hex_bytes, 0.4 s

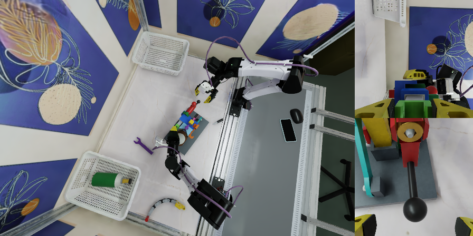R 137 711 289, -53 64 -56, -70 4 71, 58. L -19 694 106, 8 0 100, -3 -100 0, 28. Camera 847, -1 97 23, 100 1 0

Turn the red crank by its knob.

7AB7FA8487F880780E608800800800800800800FFF
